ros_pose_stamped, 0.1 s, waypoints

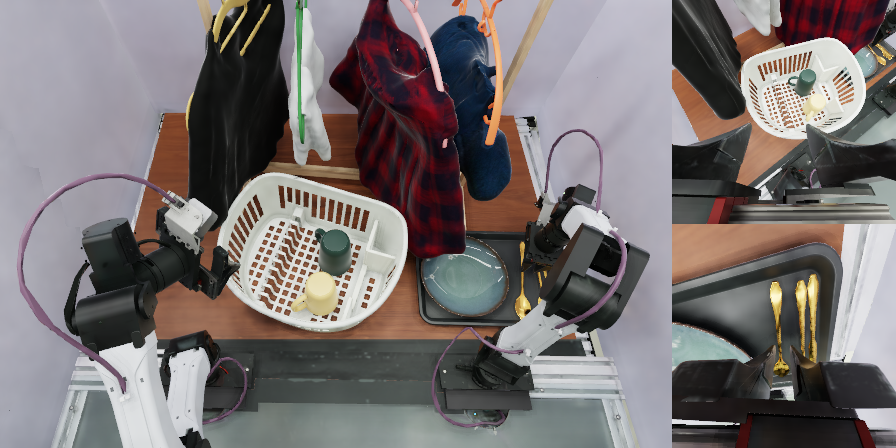R 251 -453 38, 17 -6 -98, -21 -98 2, 24. L 156 240 305, 72 -51 -47, -57 -82 0, 86. Camera -151 30 965, 48 0 -88, 1 -100 1
right_pose: {position: {x: 0.2513, y: -0.4534, z: 0.0381}, orientation: {x: 0.990, y: -0.105, z: 0.087, w: 0.021}}
right_gripper: {position: 0.0240}
left_pose: {position: {x: 0.1556, y: 0.2397, z: 0.3050}, orientation: {x: 0.817, y: -0.259, z: 0.491, w: 0.153}}
left_gripper: {position: 0.0865}

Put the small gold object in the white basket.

right_pose: {position: {x: 0.2516, y: -0.4488, z: 0.0355}, orientation: {x: 0.990, y: -0.105, z: 0.087, w: 0.021}}
right_gripper: {position: 0.0245}
left_pose: {position: {x: 0.1556, y: 0.2397, z: 0.3045}, orientation: {x: 0.818, y: -0.257, z: 0.491, w: 0.151}}
left_gripper: {position: 0.0872}
